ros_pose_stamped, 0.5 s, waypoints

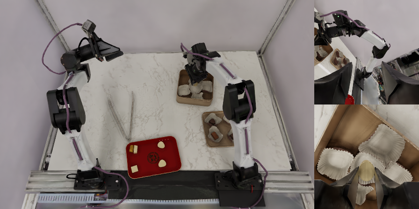R 496 -151 62, 37 18 -91, 46 -89 1, 26. L 443 194 353, 26 -95 18, -50 3 87, 51. Camera -160 11 969, 49 3 -87, 1 -100 -3
right_pose: {position: {x: 0.4958, y: -0.1514, z: 0.0616}, orientation: {x: -0.950, y: -0.231, z: -0.204, w: 0.043}}
right_gripper: {position: 0.0265}
left_pose: {position: {x: 0.4430, y: 0.1936, z: 0.3527}, orientation: {x: 0.637, y: -0.071, z: 0.283, w: 0.714}}
left_gripper: {position: 0.0513}

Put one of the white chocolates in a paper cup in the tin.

right_pose: {position: {x: 0.4888, y: -0.1536, z: 0.0267}, orientation: {x: -0.958, y: -0.231, z: -0.165, w: 0.042}}
right_gripper: {position: 0.0199}
left_pose: {position: {x: 0.4431, y: 0.1935, z: 0.3525}, orientation: {x: 0.637, y: -0.071, z: 0.284, w: 0.714}}
left_gripper: {position: 0.0523}
